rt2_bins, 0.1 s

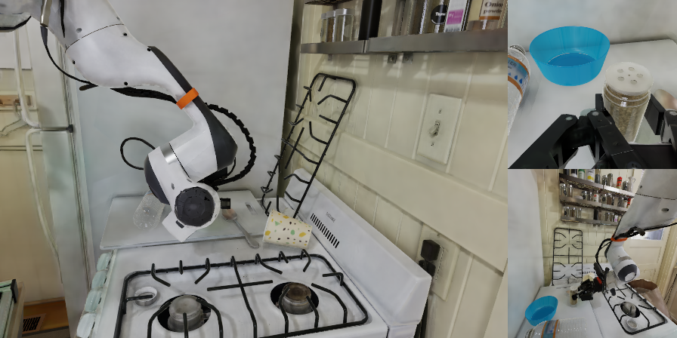R 532 265 70, 36 85 -40, 92 -38 1, 42. Camera 248 -533 458, 45 83 -32, 89 -46 5

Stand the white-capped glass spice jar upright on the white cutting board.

0 128 128 127 128 128 128 248
